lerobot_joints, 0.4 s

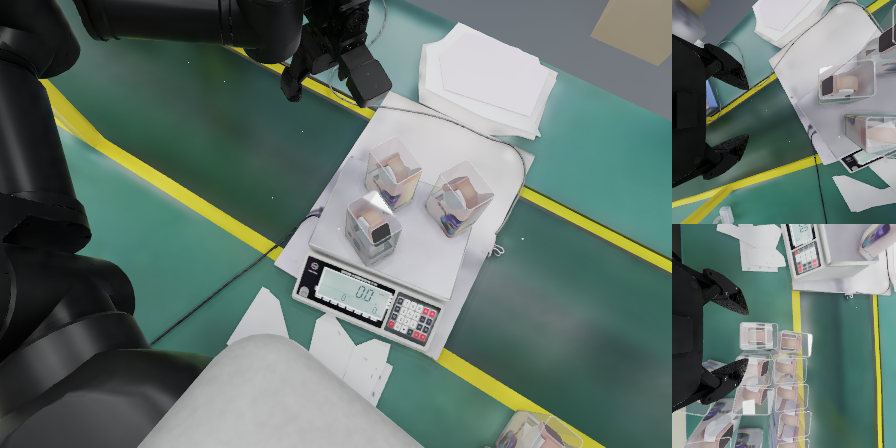R joints -118 -103 135 -146 -112 49 -46, 258 -277 161, 33 10 -94, 31 -95 0, 83. L joints -111 77 -113 -112 -10 31 -89, 430 447 273, 1 21 -98, -99 11 1, 84. Camera 154 34 884, 22 29 -93, 80 -61 0
{"right_j1.pos": -118.2, "right_j2.pos": -102.6, "right_j3.pos": 135.4, "right_j4.pos": -146.0, "right_j5.pos": -112.2, "right_j6.pos": 49.1, "right_j7.pos": -46.2, "right_grip.pos": 90, "left_j1.pos": -111.2, "left_j2.pos": 77.0, "left_j3.pos": -113.1, "left_j4.pos": -112.0, "left_j5.pos": -10.0, "left_j6.pos": 30.6, "left_j7.pos": -88.8, "left_grip.pos": 91}

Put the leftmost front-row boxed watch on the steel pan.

{"right_j1.pos": -118.1, "right_j2.pos": -96.8, "right_j3.pos": 140.2, "right_j4.pos": -143.8, "right_j5.pos": -107.1, "right_j6.pos": 40.3, "right_j7.pos": -43.1, "right_grip.pos": 89, "left_j1.pos": -111.2, "left_j2.pos": 77.0, "left_j3.pos": -113.1, "left_j4.pos": -112.0, "left_j5.pos": -10.0, "left_j6.pos": 30.6, "left_j7.pos": -88.8, "left_grip.pos": 90}
